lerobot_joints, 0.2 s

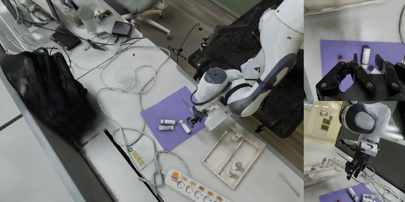R joints 20 13 -20 -146 29 161 68, 466 -25 107, 9 7 -99, 99 -9 8, 47. Camera 835 95 983, -29 -35 -89, -75 66 -1
{"j1.pos": 19.5, "j2.pos": 12.5, "j3.pos": -20.2, "j4.pos": -146.3, "j5.pos": 28.5, "j6.pos": 161.2, "j7.pos": 68.1, "grip.pos": 54}

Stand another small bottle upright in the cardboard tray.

{"j1.pos": 8.6, "j2.pos": 15.0, "j3.pos": -17.0, "j4.pos": -140.4, "j5.pos": 41.4, "j6.pos": 151.0, "j7.pos": 50.8, "grip.pos": 53}
